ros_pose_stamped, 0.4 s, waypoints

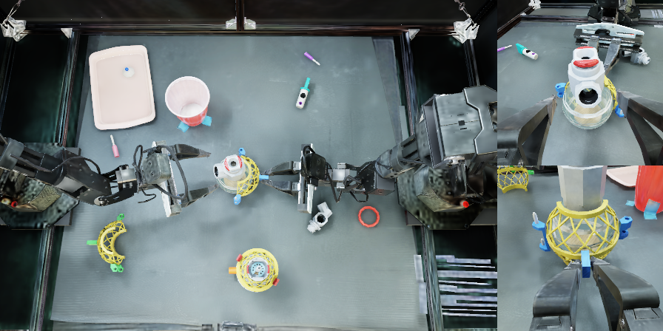R 12 -61 47, 9 96 -26, 100 -9 0, 8. L 8 61 121, 25 -93 -27, -97 -26 -1, 59. Camera -207 -15 934, 27 -1 -96, 0 -100 1
right_pose: {position: {x: 0.0120, y: -0.0609, z: 0.0470}, orientation: {x: -0.588, y: -0.533, z: -0.450, w: 0.411}}
right_gripper: {position: 0.0077}
left_pose: {position: {x: 0.0080, y: 0.0607, z: 0.1208}, orientation: {x: 0.629, y: -0.488, z: 0.482, w: 0.365}}
left_gripper: {position: 0.0593}

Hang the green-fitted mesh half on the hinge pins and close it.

right_pose: {position: {x: 0.0136, y: -0.0582, z: 0.0479}, orientation: {x: -0.587, y: -0.532, z: -0.451, w: 0.412}}
right_gripper: {position: 0.0000}
left_pose: {position: {x: 0.0082, y: 0.0606, z: 0.1208}, orientation: {x: 0.629, y: -0.488, z: 0.482, w: 0.365}}
left_gripper: {position: 0.0598}
